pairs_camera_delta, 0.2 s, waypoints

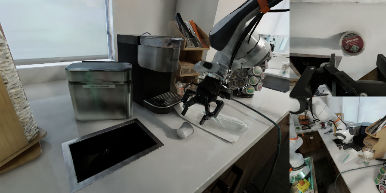R 171 81 511, -52 85 -6, 65 35 -67, 72. Camera 351, 4 -90 -43

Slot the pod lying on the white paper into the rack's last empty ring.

position x=+0 y=+1 z=+2 rotation rx=-0.5 ry=-0.2 rz=+0.3 grip=-1
